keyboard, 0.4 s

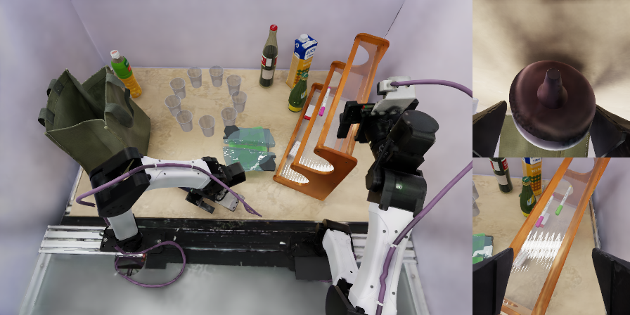R 311 522 391, 5 24 97, 100 -9 -3, 90. L -136 861 343, -21 94 28, -43 16 -89, 90. Camera 890, 0 89 46, 100 0 0

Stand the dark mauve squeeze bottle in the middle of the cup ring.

L> a1 f1 j1
